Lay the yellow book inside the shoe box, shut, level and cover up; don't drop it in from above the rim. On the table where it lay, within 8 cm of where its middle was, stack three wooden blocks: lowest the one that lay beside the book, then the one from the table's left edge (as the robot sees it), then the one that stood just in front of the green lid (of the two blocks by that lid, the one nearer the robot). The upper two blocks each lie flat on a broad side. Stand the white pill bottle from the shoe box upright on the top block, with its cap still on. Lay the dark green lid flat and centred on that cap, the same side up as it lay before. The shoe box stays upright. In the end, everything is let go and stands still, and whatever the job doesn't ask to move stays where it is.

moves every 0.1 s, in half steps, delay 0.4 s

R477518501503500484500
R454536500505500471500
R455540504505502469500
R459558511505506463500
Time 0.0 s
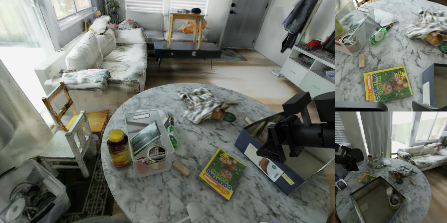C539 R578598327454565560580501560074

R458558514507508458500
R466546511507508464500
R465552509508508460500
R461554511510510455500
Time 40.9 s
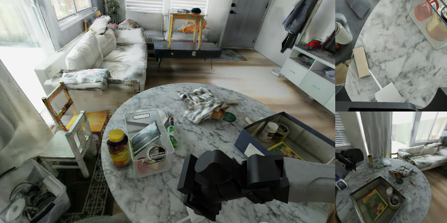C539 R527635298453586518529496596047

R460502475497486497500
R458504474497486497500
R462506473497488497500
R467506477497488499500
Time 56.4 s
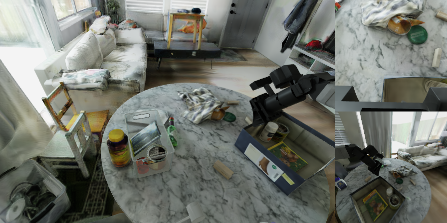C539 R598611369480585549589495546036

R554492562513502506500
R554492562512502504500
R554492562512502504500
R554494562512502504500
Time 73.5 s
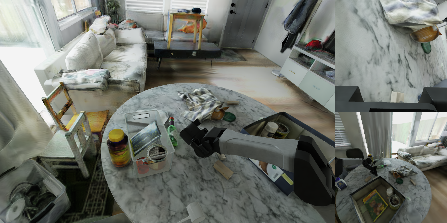C539 R559648366535559573571433521031

R516454478480510549505
R515456476478508547500
R515452476478508547505
R514446479480508547500
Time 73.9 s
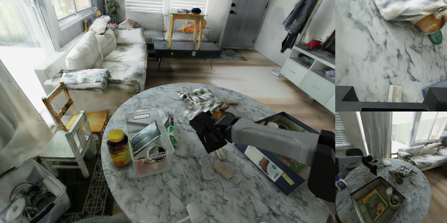C539 R561644364523574563586454522037

R513444477480508547505
R513446477481508544500
R509448482488506533500
R505458490494502521500
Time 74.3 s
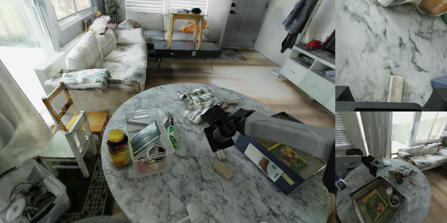C539 R564644361509587549595477523042

R503466495501500510500
R505470496504500505500
R509474501505502503500
R510476505506502500500
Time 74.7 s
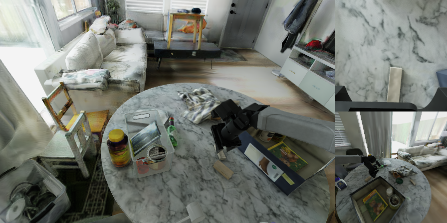C539 R566643358495593538598498520046

R509474508506504500500
R511472509508504499500
R511472509508502499500
R511474509508502499500
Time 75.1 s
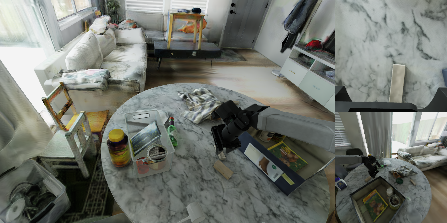C539 R566644356492594534598501520046

R511472509508502499500
R511472509508502499500
R509472510506502500500
R509474508506502500500
R507476508506502500500
R506480504
R503490503
R503498501
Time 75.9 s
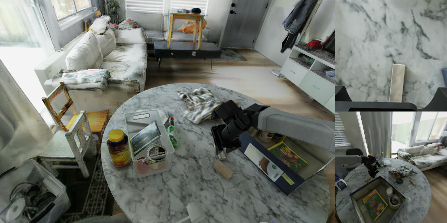C539 R566644356492594534598501520046

hold
hold
hold
hold
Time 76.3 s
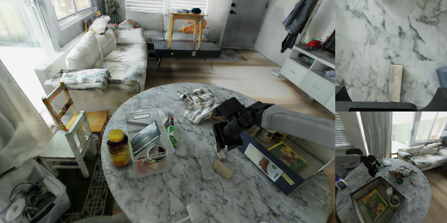C539 R566641357492593537598501519046

R499514515500504500500
R501524529500508500500
R499524530500508500500
R502540531497510499500
R500552525496510499500
R499554521496508499500
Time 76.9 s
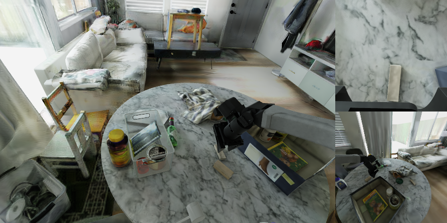C539 R567640357492592538598501519046

R496550520496506499500
R497546516496506499500
R494546515496504499500
R496540512
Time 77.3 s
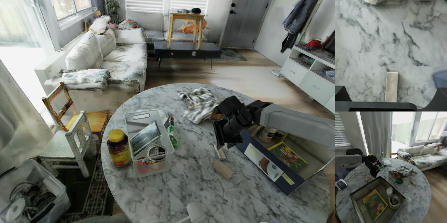C539 R568642361493592539599501515046

R495542510
R495542510
R495546510
R499548504
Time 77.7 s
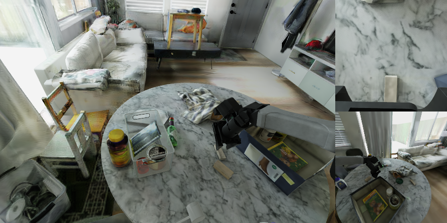C539 R568645362494592538599501513046

R501546502495504497500
R502544499495504497500
R503544497492504496500
R504544494491502497500
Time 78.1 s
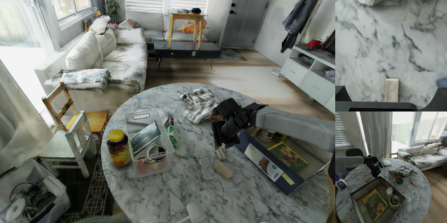C539 R567646364493592540599502513046

R504544494491502497500
R504538494492502496500
R503524495
R499512496
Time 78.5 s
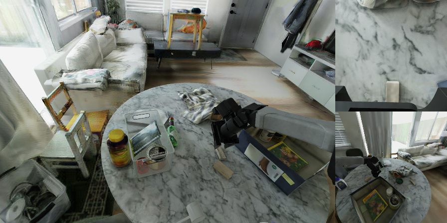C539 R566646365493591541599502513046

R497504499
hold
hold
hold
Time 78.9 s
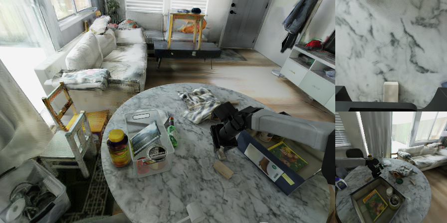C539 R567651364495593538599501512046

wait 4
R500500500500500500470
R500500500500500500470
R500500500500500500484
R500500500500500500495
R500500500500500500495
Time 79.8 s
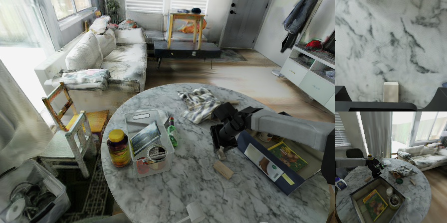C539 R567651364495593538599501511039

R500500500500500500495
R503454495503500503505
R505410490506500504500
R504376486506498504500
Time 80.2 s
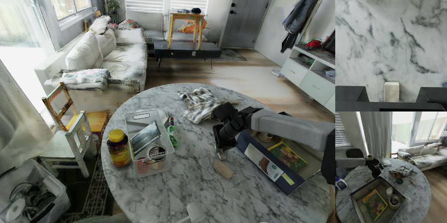C539 R567651364495593538599501511022

R497342497513496508500
R484352516521496514500
R479378499522480516500
R481410473516466511500
R480438446511452507500
R475452430508444506500
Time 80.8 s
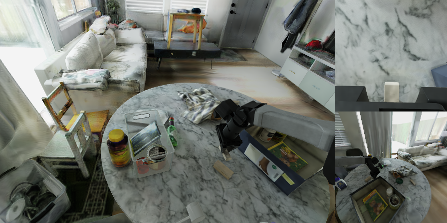C539 R570644360499595532599497512022

R474460426508438506500
R475460430508440506500
R482458451508454506500
R483464461508460506500
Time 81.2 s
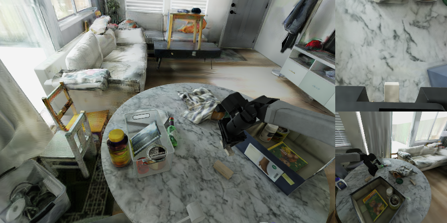C539 R569636356492593536597499524022

R483470468509464508500
R485474467506466506500
R486470469507468508500
R486466475509474508500
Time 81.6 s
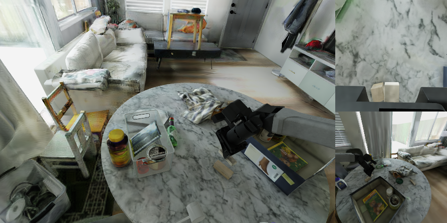C539 R566637346484593533589499546022

R486466483509480508500
R487468492506486506500
R490472495504490507500
R492476496504492505500
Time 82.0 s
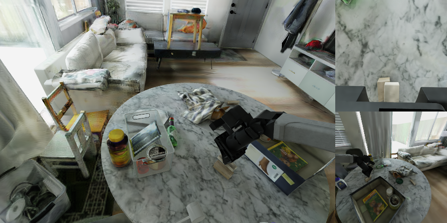C539 R565640342480593529582499558022

R492480496504492505500
R492480496504494505500
R492478496504494505500
R492476496504494505500
